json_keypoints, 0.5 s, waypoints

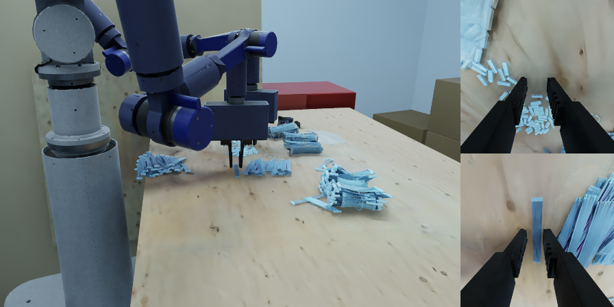R 351 -79 22, -1 0 -100, 94 -33 0, 17. L 466 84 17, 0 -1 -100, 71 -70 1, 21. Camera -4 -915 365, 36 87 -33, 93 -38 0
{"right": {"points": [351.8, -78.5, 141.7, 333.8, -72.7, 21.8, 368.3, -85.0, 21.6]}, "left": {"points": [466.0, 85.0, 137.4, 481.0, 69.9, 17.6, 451.9, 98.8, 17.3]}}

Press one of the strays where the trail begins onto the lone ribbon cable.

{"right": {"points": [351.8, -78.5, 139.6, 334.5, -73.0, 19.6, 367.5, -84.7, 19.5]}, "left": {"points": [466.7, 84.9, 132.3, 482.7, 70.3, 12.6, 453.7, 98.9, 12.1]}}
